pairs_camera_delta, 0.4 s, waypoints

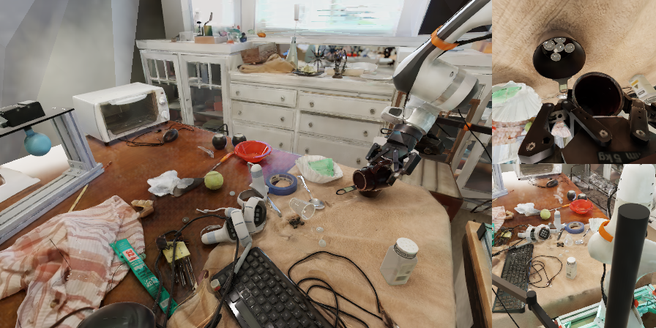R 389 44 724, -49 87 10, 33 29 -90, 75. Camera 506, -1 -86 -52

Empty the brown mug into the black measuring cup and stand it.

position x=+7 y=+9 z=-30 rotation rx=+4.6 ry=+15.1 rz=-15.5 grip=-40
